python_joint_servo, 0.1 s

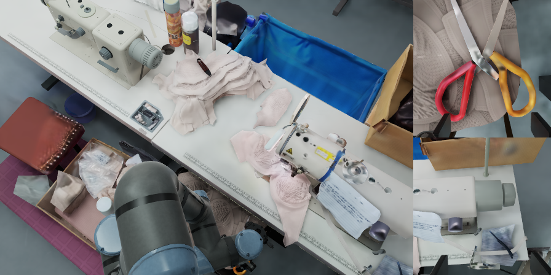R joints -73 -53 -112 -77 81 15, 374 -369 432, 49 -1 -87, 0 -100 1, 88. L joints -125 -108 -147 -19 92 -29, 191 20 -69, -3 7 -100, -12 -99 -6, 88. Camera 10 -6 1208, 34 27 -90, 62 -79 0
right.servo_j([-1.270, -0.925, -1.958, -1.337, 1.413, 0.258])
right.gripper.move(0.088)
left.servo_j([-2.176, -1.882, -2.560, -0.337, 1.612, -0.498])
left.gripper.move(0.088)

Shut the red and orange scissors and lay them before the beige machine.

left.servo_j([-2.186, -1.901, -2.562, -0.311, 1.628, -0.510])
